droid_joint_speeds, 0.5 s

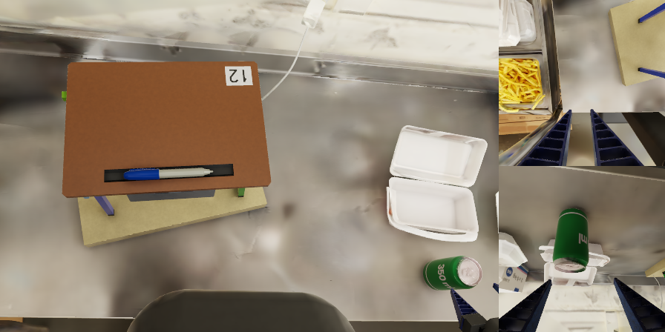R joints 38 -28 -65 -117 -92 79 42, 170 -518 154, 64 6 -77, -13 99 -3, 86. L joints -84 115 -59 -113 112 90 63, 299 387 308, 17 1 -99, 0 -100 -1, 27. Camera 142 10 878, 32 -13 -94, 1 -99 14

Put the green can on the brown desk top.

[-0.03, 0.02, 0.00, 0.16, -0.01, -0.03, -0.08, 0.16, 0.00, 0.00, 0.00, 0.00, 0.00, 0.00, 0.00, 0.73]
